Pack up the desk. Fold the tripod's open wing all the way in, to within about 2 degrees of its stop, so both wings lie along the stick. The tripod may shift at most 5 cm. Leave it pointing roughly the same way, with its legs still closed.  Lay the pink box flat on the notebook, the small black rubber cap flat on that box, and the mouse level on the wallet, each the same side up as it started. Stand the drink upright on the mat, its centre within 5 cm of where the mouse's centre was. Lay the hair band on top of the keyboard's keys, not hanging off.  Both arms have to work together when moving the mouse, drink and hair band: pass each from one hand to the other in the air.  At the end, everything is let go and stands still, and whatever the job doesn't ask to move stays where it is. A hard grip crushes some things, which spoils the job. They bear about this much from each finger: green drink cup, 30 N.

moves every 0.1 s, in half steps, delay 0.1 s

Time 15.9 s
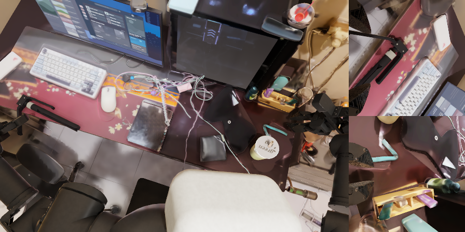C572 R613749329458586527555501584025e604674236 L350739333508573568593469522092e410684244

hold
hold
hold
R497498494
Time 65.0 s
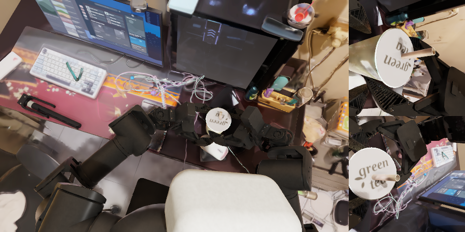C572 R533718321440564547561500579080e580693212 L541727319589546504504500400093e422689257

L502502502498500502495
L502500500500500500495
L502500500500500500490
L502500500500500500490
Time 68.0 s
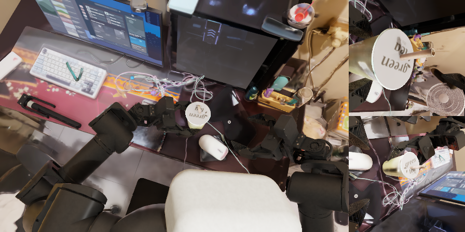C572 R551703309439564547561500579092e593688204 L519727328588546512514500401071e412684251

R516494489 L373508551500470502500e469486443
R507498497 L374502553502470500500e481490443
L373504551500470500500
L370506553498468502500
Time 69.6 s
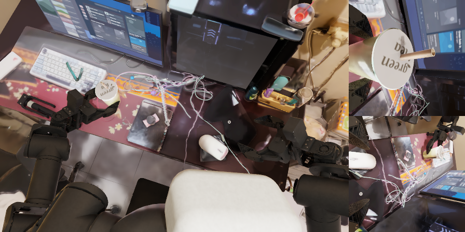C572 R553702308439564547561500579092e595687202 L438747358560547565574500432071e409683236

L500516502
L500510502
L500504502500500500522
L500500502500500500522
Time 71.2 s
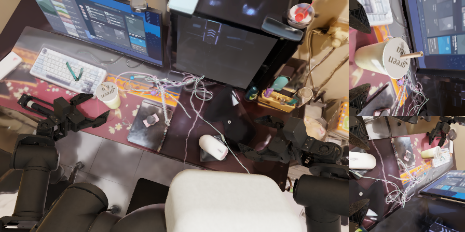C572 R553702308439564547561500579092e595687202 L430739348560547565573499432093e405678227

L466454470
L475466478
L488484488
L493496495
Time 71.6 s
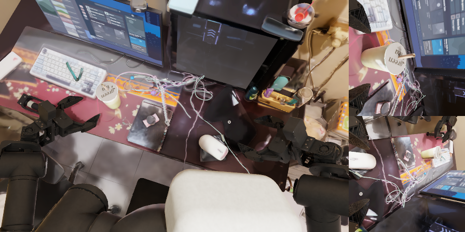C572 R553702308439564547561500579092e595687202 L424731342560547565573500432093e404675220

hold
hold
hold
hold
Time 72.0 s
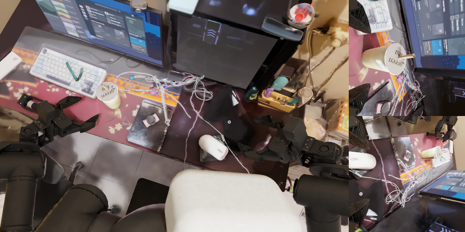C572 R553702308439564547561500579092e595687202 L423731342560547565573500432093e403675219

hold
hold
hold
hold
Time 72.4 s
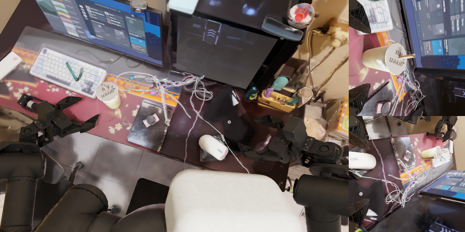C572 R553702308439564547561500579092e595687202 L423731342560547565574500432093e403675219

hold
hold
hold
hold
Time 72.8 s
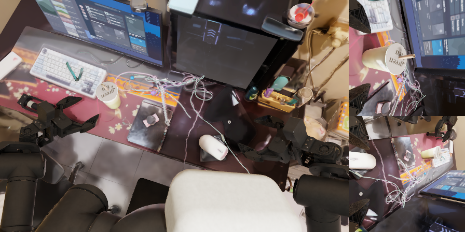C572 R553702308439564547561500579092e595687202 L423731342560547565574500432093e403675219

done
